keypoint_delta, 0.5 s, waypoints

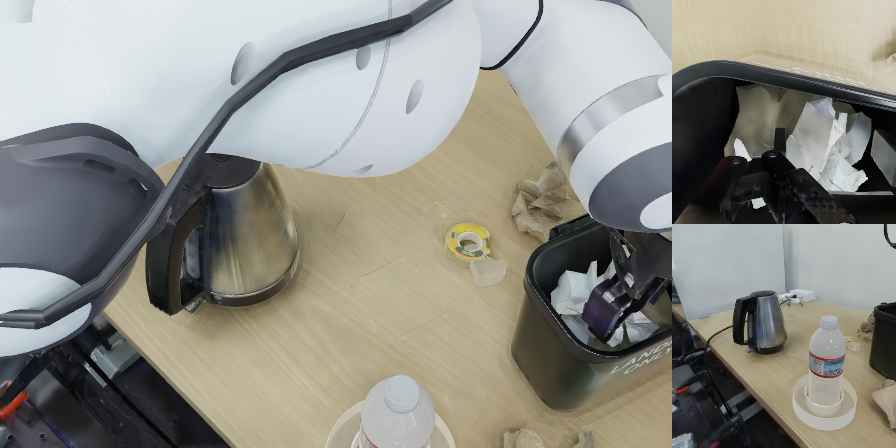R 277 672 372, -1 100 -1, -79 -1 -61, 66. Camera 792, 0 82 58, 100 0 0

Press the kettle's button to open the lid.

R500498500503500505496500499
